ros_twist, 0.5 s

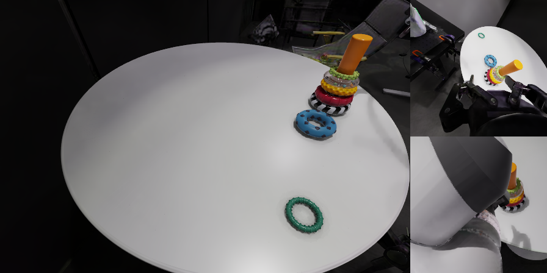R 487 -105 179, -11 71 -69, 86 42 30, 88. Camera 282 515 359, 63 -28 -72, -42 -91 -1

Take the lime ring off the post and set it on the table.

twist: {linear: {x: 0.066, y: 0.033, z: -0.086}, angular: {x: 0.31, y: 0.42, z: -0.84}}
gripper: {position: 0.088}
